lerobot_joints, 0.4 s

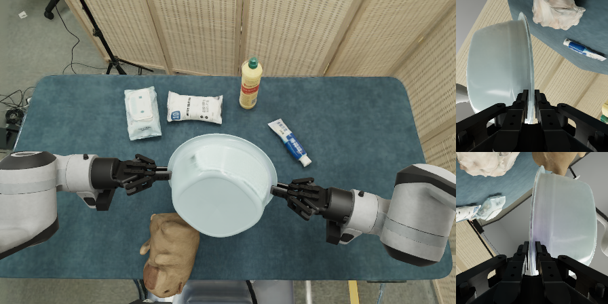R joints 4 1 -23 -154 82 93 14, 401 -130 234, 23 97 -11, -80 26 55, 9. L joints 7 9 14 -143 -75 86 -105, 422 147 235, 10 -99 -10, 83 14 -54, 9. Camera 243 -10 852, 37 1 -93, 6 -100 1
{"right_j1.pos": 3.5, "right_j2.pos": 0.8, "right_j3.pos": -22.8, "right_j4.pos": -153.9, "right_j5.pos": 82.3, "right_j6.pos": 93.2, "right_j7.pos": 13.6, "right_grip.pos": 10, "left_j1.pos": 6.6, "left_j2.pos": 9.0, "left_j3.pos": 14.3, "left_j4.pos": -143.1, "left_j5.pos": -75.0, "left_j6.pos": 86.4, "left_j7.pos": -104.6, "left_grip.pos": 10}

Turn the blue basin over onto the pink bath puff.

{"right_j1.pos": 4.3, "right_j2.pos": 5.1, "right_j3.pos": -22.0, "right_j4.pos": -148.8, "right_j5.pos": 74.9, "right_j6.pos": 103.4, "right_j7.pos": 44.5, "right_grip.pos": 0, "left_j1.pos": 1.1, "left_j2.pos": 3.4, "left_j3.pos": 11.2, "left_j4.pos": -150.7, "left_j5.pos": -79.1, "left_j6.pos": 106.9, "left_j7.pos": -135.2, "left_grip.pos": 0}
